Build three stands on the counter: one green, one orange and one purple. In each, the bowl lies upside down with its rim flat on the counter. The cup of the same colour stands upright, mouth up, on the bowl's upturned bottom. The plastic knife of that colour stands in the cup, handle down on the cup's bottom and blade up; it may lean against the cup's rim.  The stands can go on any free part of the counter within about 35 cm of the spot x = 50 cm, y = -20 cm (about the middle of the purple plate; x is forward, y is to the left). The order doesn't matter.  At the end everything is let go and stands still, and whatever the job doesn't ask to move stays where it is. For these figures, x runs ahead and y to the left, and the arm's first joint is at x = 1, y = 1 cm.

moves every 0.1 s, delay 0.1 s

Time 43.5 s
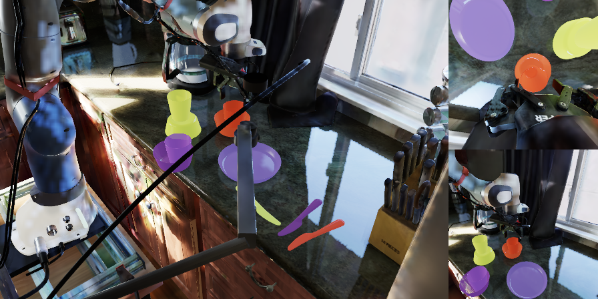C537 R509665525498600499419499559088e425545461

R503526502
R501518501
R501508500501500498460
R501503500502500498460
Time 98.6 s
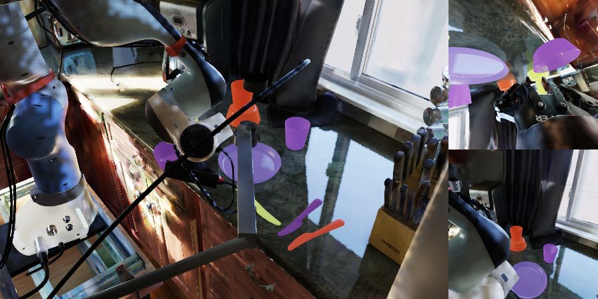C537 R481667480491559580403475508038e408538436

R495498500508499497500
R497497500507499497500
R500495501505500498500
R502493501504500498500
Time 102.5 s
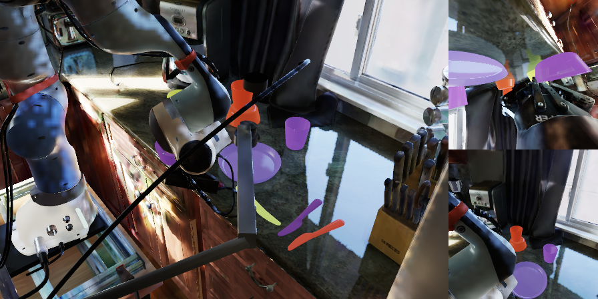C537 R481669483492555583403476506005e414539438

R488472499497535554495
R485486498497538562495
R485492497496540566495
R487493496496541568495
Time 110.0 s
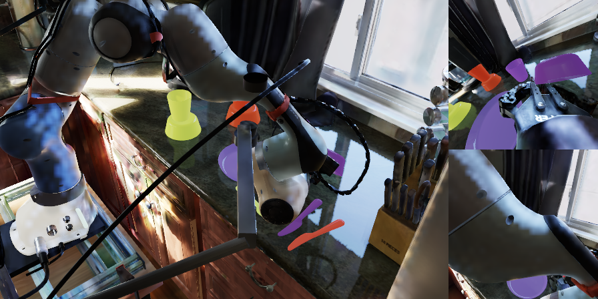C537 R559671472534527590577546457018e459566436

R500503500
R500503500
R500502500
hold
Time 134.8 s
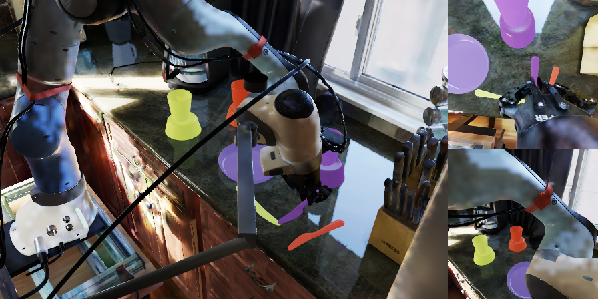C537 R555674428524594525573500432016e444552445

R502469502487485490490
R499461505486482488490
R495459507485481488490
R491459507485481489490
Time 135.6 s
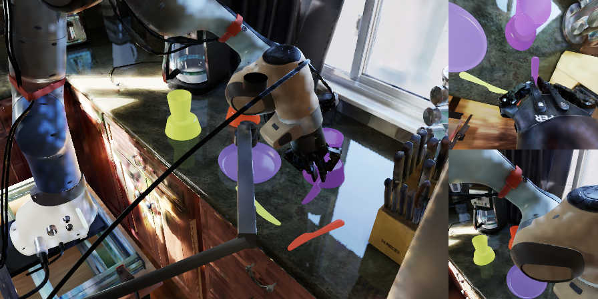C537 R560656430536593507588468465016e433546445

R493465514483482492490
R494466515483483493490
R496467518483483493490
R497468519484484494490
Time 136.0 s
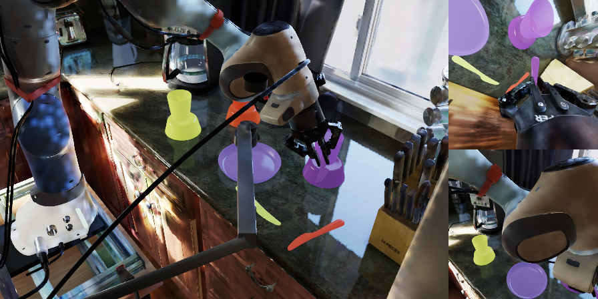C537 R561646433543590496590457490016e427543444

R499469521483484494490
R500470521483484495490
R502472523482484496490
R504473524482484496490
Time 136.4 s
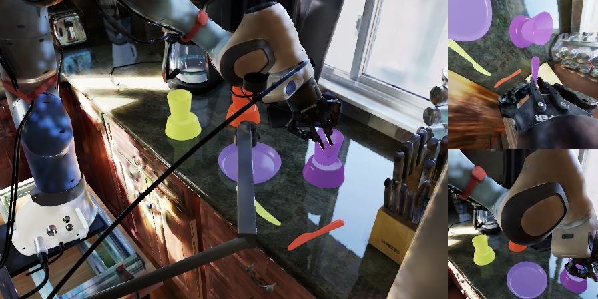C537 R563637438549586486587453515016e423541443

R506474525481485498490
R507476525480485499490
R509478527480486500490
R510479528479486500490
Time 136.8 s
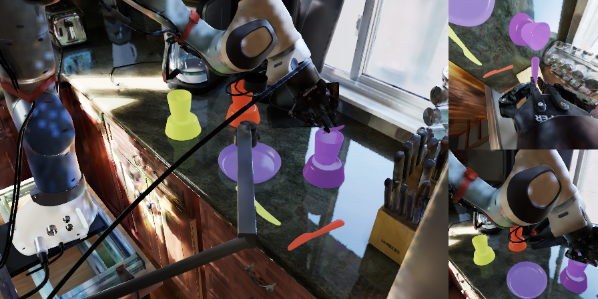C537 R566630445555581478581456539016e422541444

R512483529478487500490
R514487530478487500490
R516493531477488501490
R518497531477488502490
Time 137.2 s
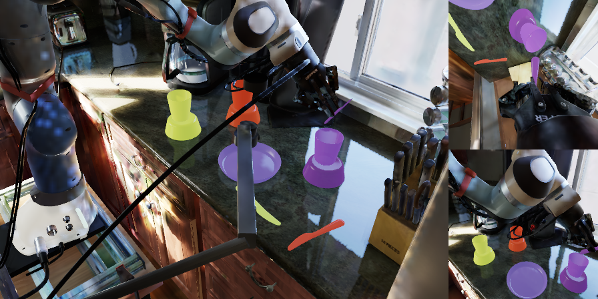C537 R569625454559575470573466559016e423542447

R514500522483492502490
R513503520483492502490
R512505516484492502490
R511506516484492502490
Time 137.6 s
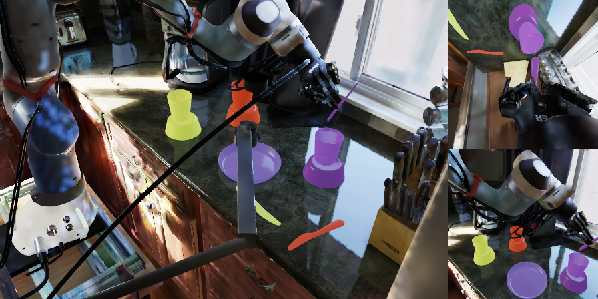C537 R572625461561570463567478571016e427544452

R508505513488494502490
R506506510489495502490
R504506507489496502490
R503506506490496502490
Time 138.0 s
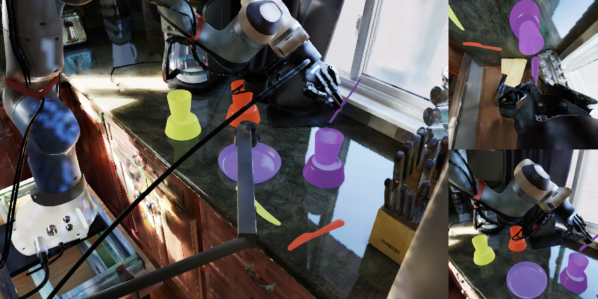C537 R575627464563566459564487576016e430546456

R502507507490496502490
R502507507490496502490
R502507507490495502490
R501506506492496502490
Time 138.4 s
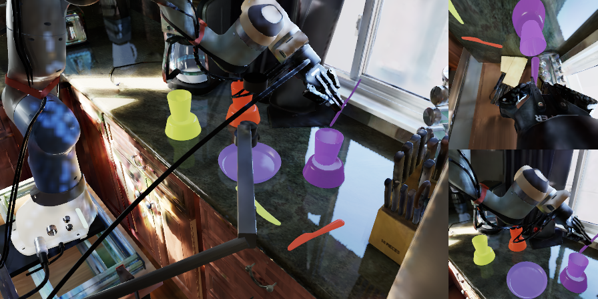C537 R576630465563563455561494579016e431547458

R501503505494497502490
R500500503496498501490
R500498503497499501490
R499498503497499501490
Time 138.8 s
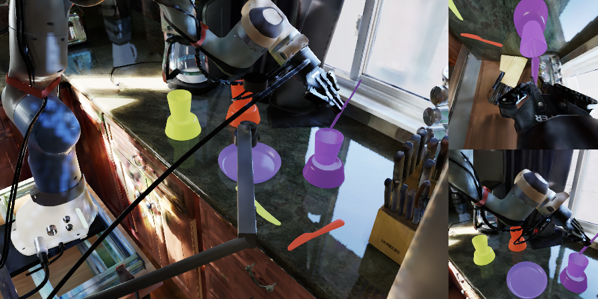C537 R576631466564562454560498580016e432548459

R498499503
R498500503
R499500502
hold
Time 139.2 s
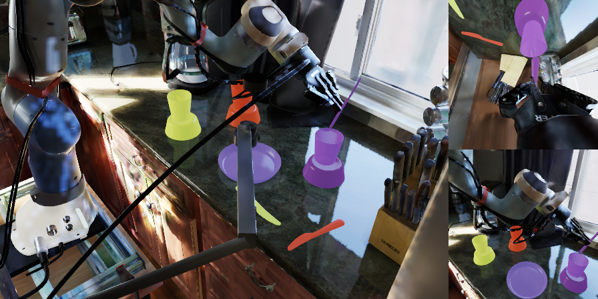C537 R576631466564562453559500581016e432548459

hold
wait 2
R500512500
R500525500
R499536500
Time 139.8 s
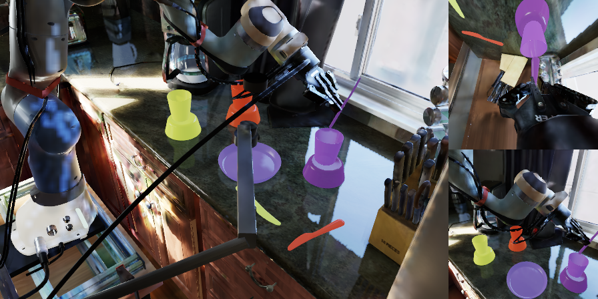C537 R576632467563561453559501581016e433548460

R499543500
R499546501503500499490
R499546501504499499490
R499539501504499499490
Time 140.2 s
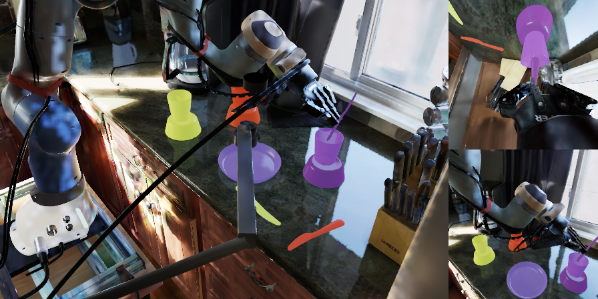C537 R576643467563560451559503581016e436551463

R499532500504500499490
R499520500504500499490
R499511500504500499490
R500505500504499499514
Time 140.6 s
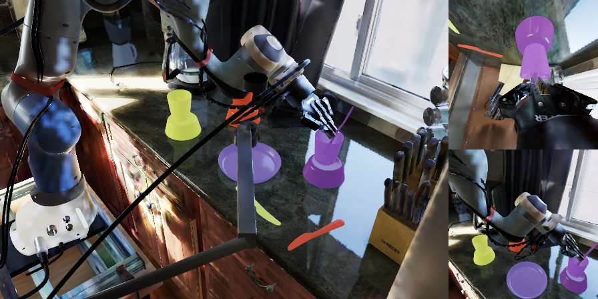C537 R576651467563560451559504581016e439554466

R500502500504499499513
R500502500504499499513
R499502501504500499505
R499502500504500499500
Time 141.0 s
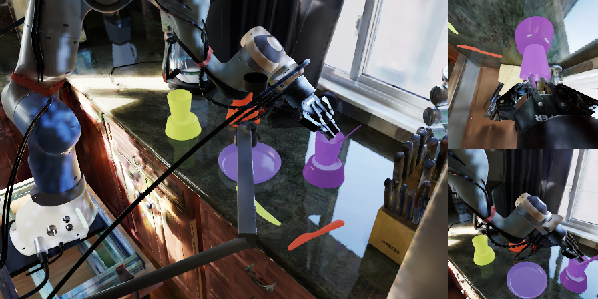C537 R576652467563561452559503581029e439554466

R498503500
R497502499
R497501499
R497500500
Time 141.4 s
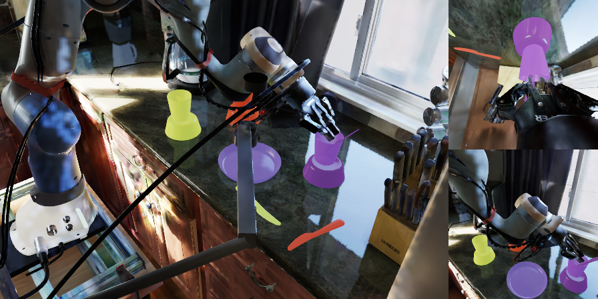C537 R576652467564561454559500581029e439554466

R498498500
R498498500
R492490505
R486483510
R475465518
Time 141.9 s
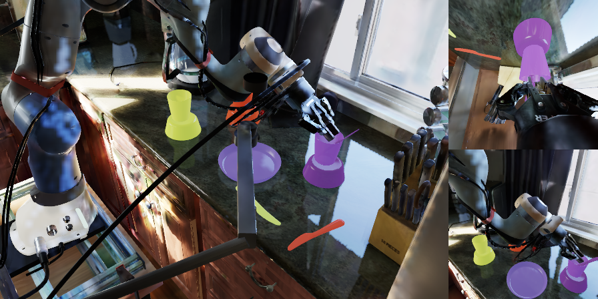C537 R576652467564562454559499581029e438553465

R466449523
R461437514498495507500
R458432503498489513500
R464445481498486517505
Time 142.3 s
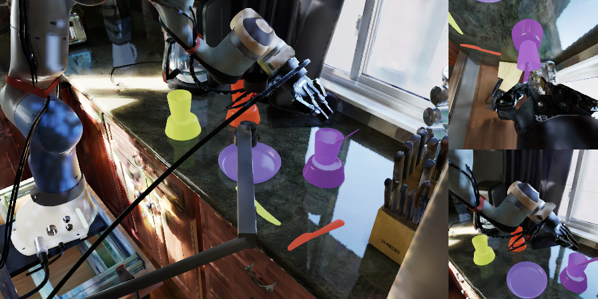C537 R569636474565563457555500584029e429547459

R470459464499486517505
R475473456499486517500
R482491454500485516500
R487503455500485514500
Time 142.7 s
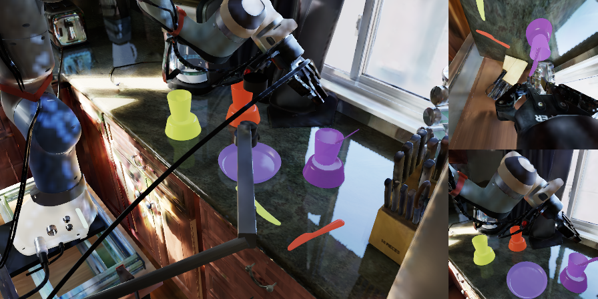C537 R563624464562570464544508590034e420541448

R491510455501484513500
R494511469501488510500
R496515471501488510505
R498519472501487510505
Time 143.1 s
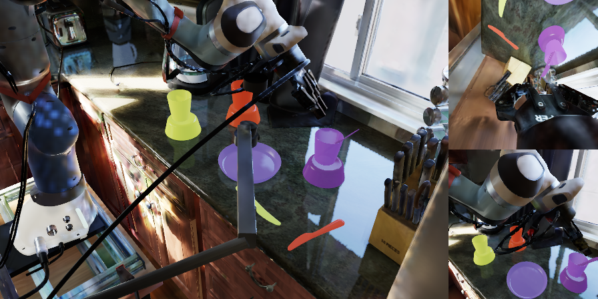C537 R561625450558577472531512595034e416539441

R499524468501485511500
R501520473500489508500
R504523473500488507500
R506528474500487507500
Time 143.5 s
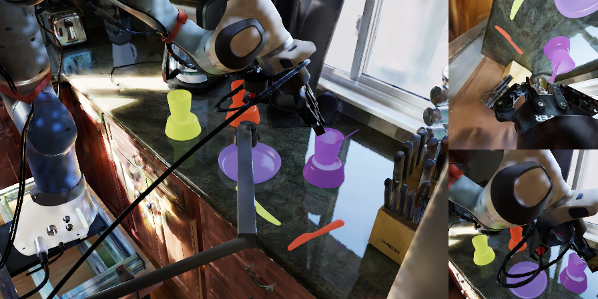C537 R559631441553582480518512598039e417539440

R507534470500485509500
R508528475499488507500
R509530475499488506500
R510533476500487506500
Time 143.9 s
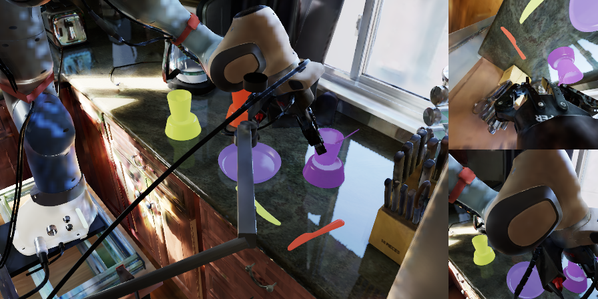C537 R559639433549586487505512599039e420540441

R510538473501485507500
R510530478500488505500
R512532479499487504500
R514534482500486504500
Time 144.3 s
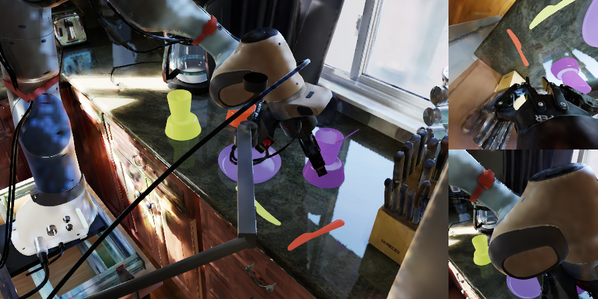C537 R559648425544589495492510599039e426542443

R514540480501484505500
R514533484501487505500
R514536485502486506500
R514539488503485506500
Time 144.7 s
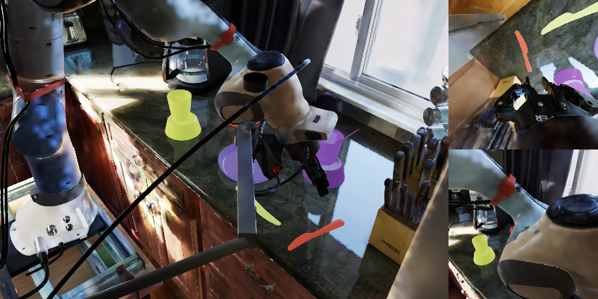C537 R559658419541591500479510597039e433546443

R514542488504484506500
R514536490504487505500
R514534493504488504500
R514531498504489503500
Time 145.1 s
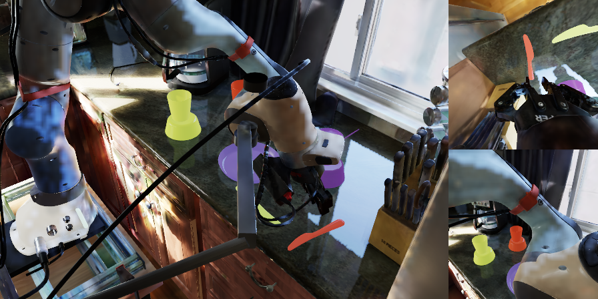C537 R559669414535593507465506594039e441550441

R513528501504489502500
R512525502504491502500
R512522502504492502500
R511518503504493502500
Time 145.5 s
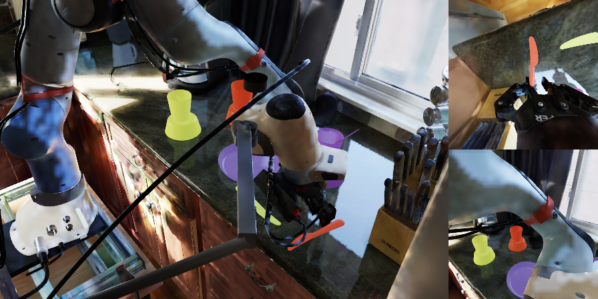C537 R560675413533594510458505591039e445553439

R511516503505494501500
R511515504505495501500
R510515503505495501500
R510515503504495501500
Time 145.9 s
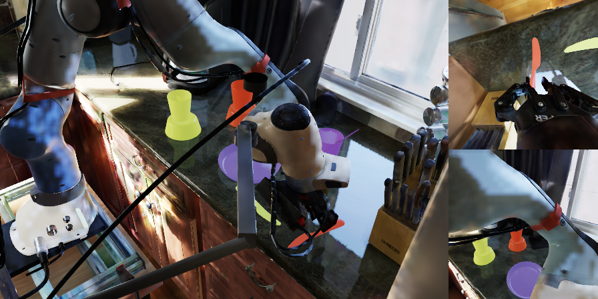C537 R560679412530594513454503589039e448555438

R510512504504496501500
R510510505504497500500
R510507506504498500500
R509506506504498500500
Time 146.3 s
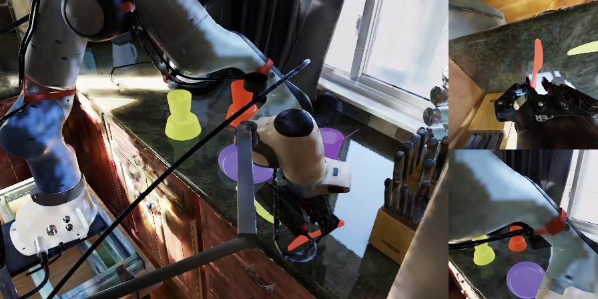C537 R561680411530595513452503588039e449556438

R509505506504498500500
R508505506504498500500
R508505504
R506504502
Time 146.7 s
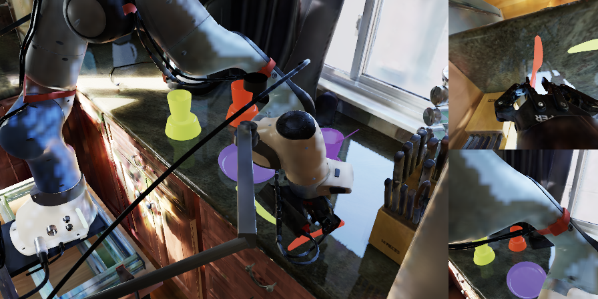C537 R562681412530594516451501587039e450557437

R503503501
hold
hold
R499498500
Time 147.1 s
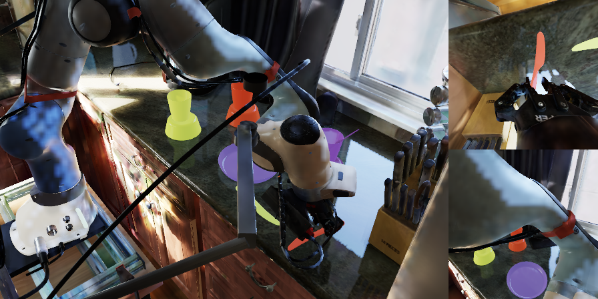C537 R563682413529594517450499587039e452558437

R498498500
R498498500
R498499500
R498499500
R498499500
R498499500
R498499500
R498499500
R498499500
R498499501
R498499501
R498499501
R498499501
R498499501
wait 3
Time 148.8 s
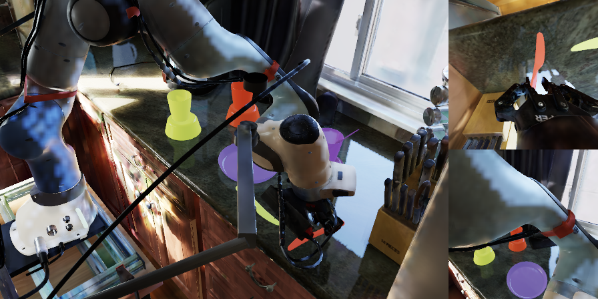C537 R563682413529594517451499587039e451558437

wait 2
R501502500
R502503500
R503505499
R504506499
R504508499
R504509498
R504510498
R504511497
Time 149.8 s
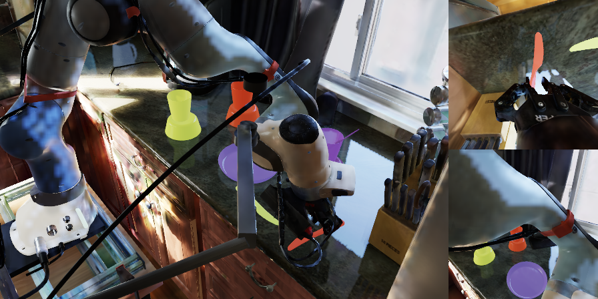C537 R562682413529594518450499587039e451558437

R504512497
R505512496
R505512496
R506512495
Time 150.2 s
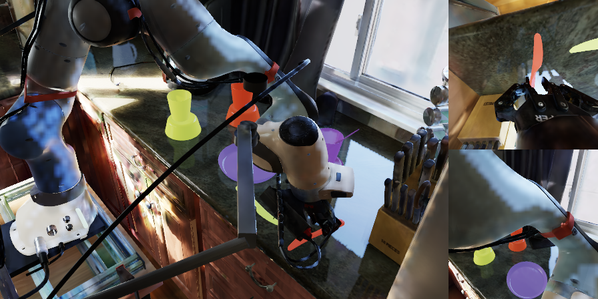C537 R562683414528594518450498587039e452558437

R507512495
R507512495
R508512495
R508512494
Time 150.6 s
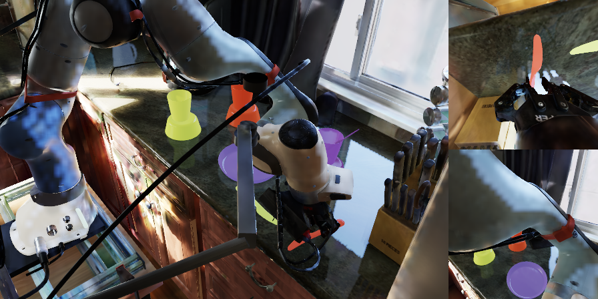C537 R561685414528594519450498587039e452559437

R509512494498501498500
R508513494498501498500
R508514494
R507515494
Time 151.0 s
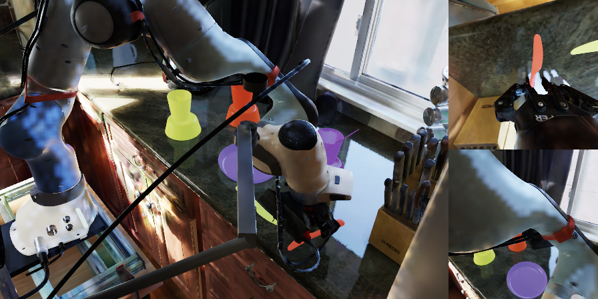C537 R562685414529594519450498587039e452559437

R500500500500500500500
hold
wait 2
R500500500500500500462
R500500500500500500462
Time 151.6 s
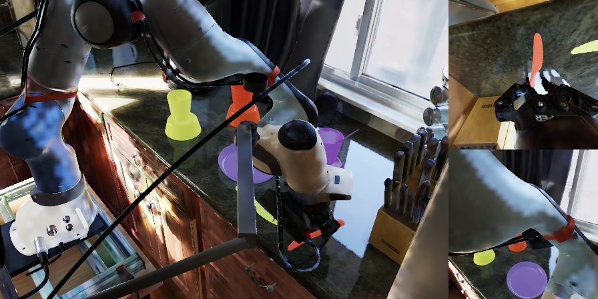C537 R562685414529594519450498587037e452559437

R500500500500500500465
R500501499500500500475
R500501499500500500484
R500501499500500500484
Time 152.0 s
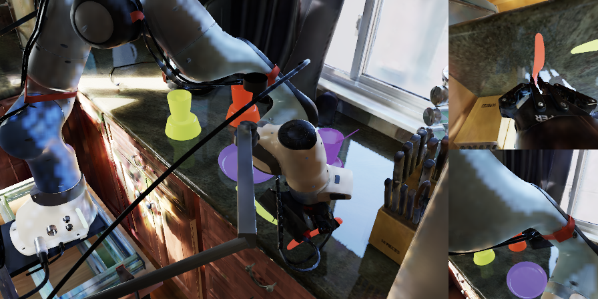C537 R562685415529594519450498587016e452559437

R500501499500500500484
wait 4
R500495499
R500489499
R500473499
R499457500
R499461500
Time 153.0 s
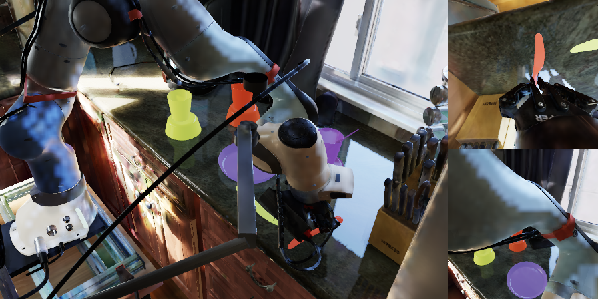C537 R562683414529594519449498586016e451558437

R498471501
R497486502
R497496502
R498500501
